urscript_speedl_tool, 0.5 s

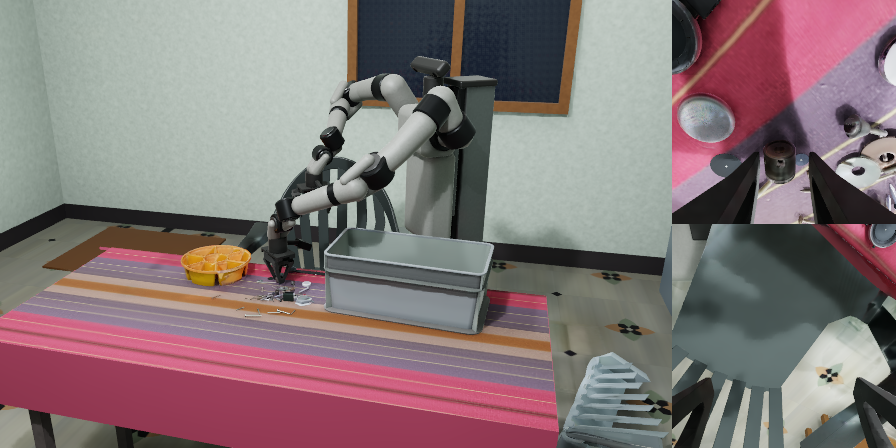R -70 677 1974, 0 100 1, -94 0 -34, 90. L -174 819 1765, 0 100 -2, 56 -2 -83, 31. Camera 835, 0 34 94, 100 0 0

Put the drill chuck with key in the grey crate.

speedl(in_tool([0.000, 0.000, 0.000, 0.00, 0.00, 0.00]), a=5) # right
rq_move(2) # right
speedl(in_tool([-0.004, 0.003, 0.003, 0.00, 0.00, 0.00]), a=5) # left
rq_move(255) # left
